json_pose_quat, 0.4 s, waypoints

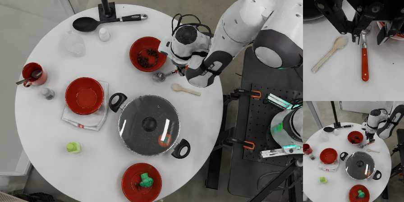R 454 -198 74, 0 0 -100, 53 -85 0, 43. Camera 500 254 1437, 3 -21 -98, -98 -18 1
{"arm": {"position": [0.454, -0.198, 0.074], "rotation": [0.001, -0.961, -0.276, 0.001], "gripper": 0.043}}

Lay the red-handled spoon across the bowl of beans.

{"arm": {"position": [0.450, -0.200, 0.015], "rotation": [0.002, -0.962, -0.274, 0.001], "gripper": 0.029}}
